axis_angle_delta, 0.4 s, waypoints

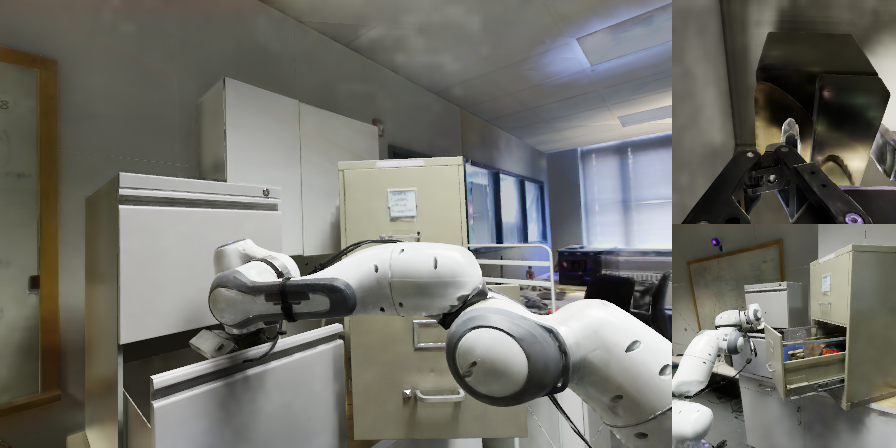R 723 211 194, 8 -20 -98, 99 13 5, 49. Camera 46 514 542, 79 -62 4, -61 -79 -4

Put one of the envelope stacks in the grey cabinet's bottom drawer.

position: -0.7 -0.3 -1.7; rotation: 0.11 0.96 0.26 1.8; gripper: 1.0
